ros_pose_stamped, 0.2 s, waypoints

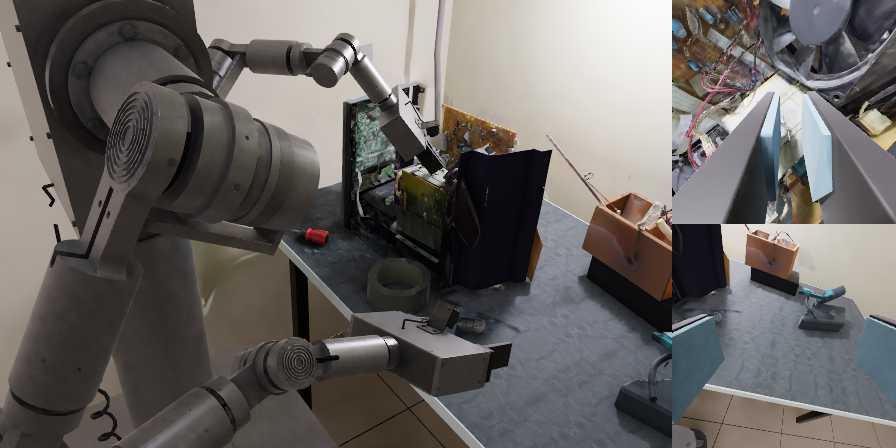R 310 -406 212, 93 0 -38, 10 -96 26, 82. L 576 -9 224, 49 -37 -79, -59 -81 1, 12. Camera -144 -791 768, 45 71 -55, 84 -53 0
right_pose: {position: {x: 0.3103, y: -0.4058, z: 0.2118}, orientation: {x: 0.821, y: 0.119, z: 0.552, w: 0.082}}
right_gripper: {position: 0.0820}
left_pose: {position: {x: 0.5758, y: -0.0088, z: 0.2238}, orientation: {x: 0.899, y: -0.293, z: 0.308, w: 0.105}}
left_gripper: {position: 0.0119}

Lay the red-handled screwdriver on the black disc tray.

left_pose: {position: {x: 0.5743, y: -0.0065, z: 0.2393}, orientation: {x: 0.909, y: -0.251, z: 0.312, w: 0.114}}
left_gripper: {position: 0.0111}
